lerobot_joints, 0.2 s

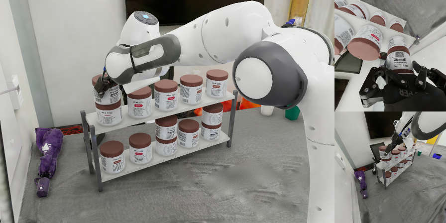R joints 28 20 -3 -95 7 150 -10, 713 345 399, 49 28 -83, -49 87 0, 86. Camera -259 433 843, 84 -26 -48, -29 -96 0
{"j1.pos": 28.1, "j2.pos": 20.1, "j3.pos": -2.8, "j4.pos": -95.4, "j5.pos": 6.7, "j6.pos": 149.6, "j7.pos": -10.3, "grip.pos": 98}

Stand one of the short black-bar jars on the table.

{"j1.pos": 28.0, "j2.pos": 20.7, "j3.pos": -2.6, "j4.pos": -94.9, "j5.pos": 7.1, "j6.pos": 150.6, "j7.pos": -10.5, "grip.pos": 97}
